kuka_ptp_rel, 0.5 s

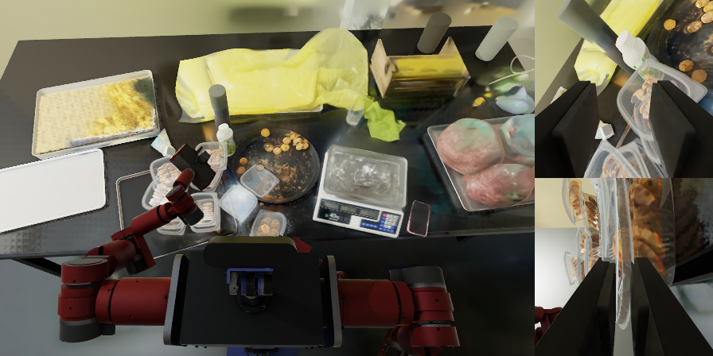R joints 91 -80 32 83 65 5 -148, 293 -82 46, 59 78 -21, -13 -17 -98, 8. L joints -115 -86 154 -114 24 89 -9, 542 215 295, 84 -12 -53, -47 -65 -60, 31. Camera -106 -25 1313, 47 0 -88, 1 -100 0

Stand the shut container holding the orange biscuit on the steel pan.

R: PTP_REL {A1 -13.46, A2 -12.91, A3 20.39, A4 14.73, A5 -20.12, A6 -21.04, A7 2.45}
R: GRIP(0.0)
L: GRIP(29.1)
